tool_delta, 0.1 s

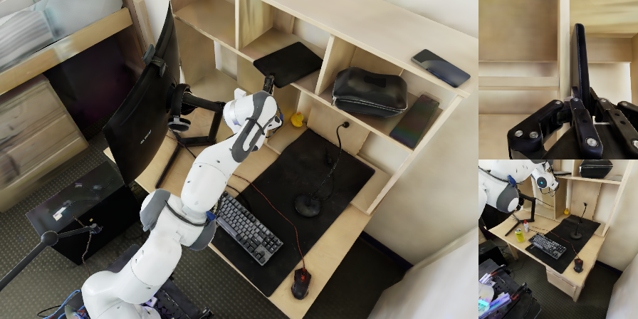R 126 866 957, 28 -2 96, 0 -100 -2, 15. Camera 1368, 0 83 55, 100 0 0

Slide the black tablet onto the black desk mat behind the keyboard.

R528523458501500497485
